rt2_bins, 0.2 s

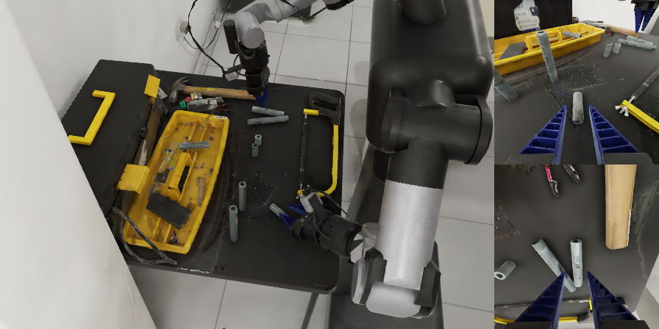R 339 -324 54, -12 1 -99, -8 -100 0, 37. L 204 85 45, 77 -53 -37, -57 -82 0, 37. Camera 190 763 1080, 11 -62 -78, -98 -19 1

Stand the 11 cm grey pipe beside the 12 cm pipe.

0 128 127 124 129 135 130 161 128 128 128 128 128 128 161
